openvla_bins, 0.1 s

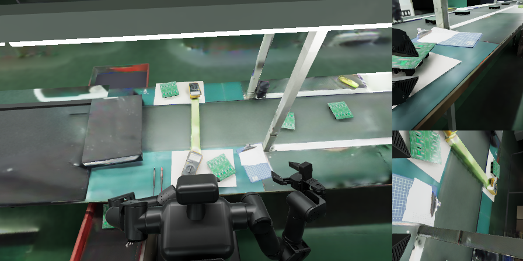R 426 189 1174, -38 -30 88, 89 -36 27, 108. L 120 302 1331, 73 -13 67, -40 71 58, 32. Camera 1319, -1 -55 -83

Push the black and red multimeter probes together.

128 128 128 128 128 128 255 128 126 124 128 128 128 76
